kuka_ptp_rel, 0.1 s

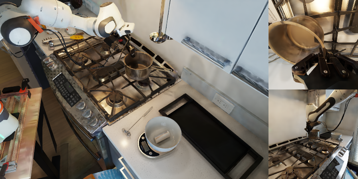R joints 19 38 4 -83 -24 140 19, 755 265 186, 38 -9 -92, -27 94 -21, 10. Camera 556 -677 940, 15 65 -74, 98 -21 1

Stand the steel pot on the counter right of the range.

PTP_REL {A1 -1.27, A2 -1.45, A3 0.17, A4 -2.07, A5 0.33, A6 1.02, A7 -1.54}
GRIP(0.1)
